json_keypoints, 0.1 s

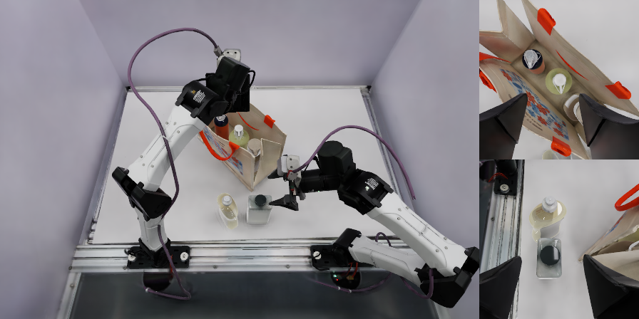R 132 -54 268, 6 92 -39, 99 -1 14, 73. L 383 61 350, 80 -10 -59, -8 -100 6, 62. Camera -168 39 961, 50 0 -87, -1 -100 0
{"right": {"points": [125.1, -164.2, 315.0, 86.2, -53.9, 261.2, 178.5, -54.5, 274.0]}, "left": {"points": [286.6, 72.3, 420.2, 379.9, 19.8, 352.1, 386.1, 101.7, 347.2]}}

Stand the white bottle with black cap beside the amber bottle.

{"done": true}
